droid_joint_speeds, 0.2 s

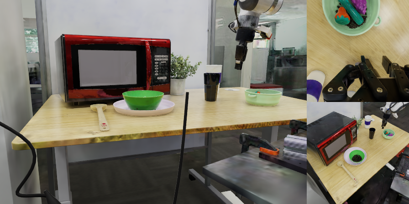R joints -90 30 64 -122 -25 133 -39, 508 -239 164, 4 13 -99, -45 89 10, 42. Camera -178 673 219, 82 -54 -20, -55 -84 0

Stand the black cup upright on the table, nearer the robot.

[0.47, -0.07, -0.17, 0.08, -0.10, 0.01, 0.53, 0.52]
